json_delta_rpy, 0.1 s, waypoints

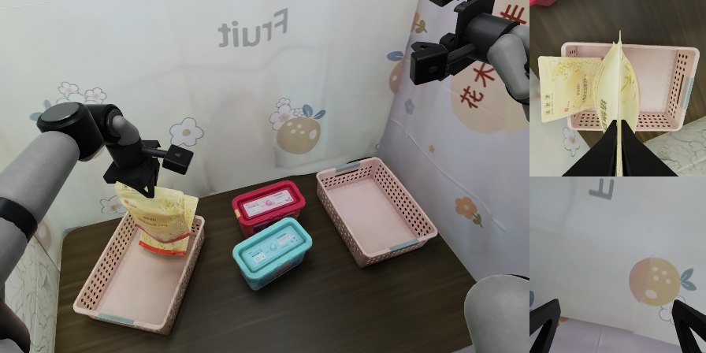R 495 -272 588, 95 27 -13, 6 25 97, 89. L 505 212 305, -9 -9 -99, -91 41 4, 3. Camera 32 109 831, 64 -18 -75, -27 -96 0

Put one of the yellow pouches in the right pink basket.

{"right": {"position": {"x": -1.0, "y": 1.0, "z": 0.8}, "rotation": {"roll": -0.2, "pitch": 0.4, "yaw": 0.1}}, "left": {"position": {"x": 20.7, "y": -150.9, "z": -20.0}, "rotation": {"roll": -4.6, "pitch": -5.4, "yaw": -1.5}, "grip": 0.00}}
